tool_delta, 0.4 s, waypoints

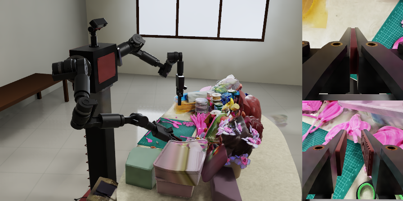R 170 825 1546, 72 59 37, 22 32 -92, 19. L 213 779 2073, 1 100 -1, 17 -1 -99, 0. Camera 888, 0 34 94, 100 0 0

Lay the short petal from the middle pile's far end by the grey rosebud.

R505504502500502502499 L500500500500500500500
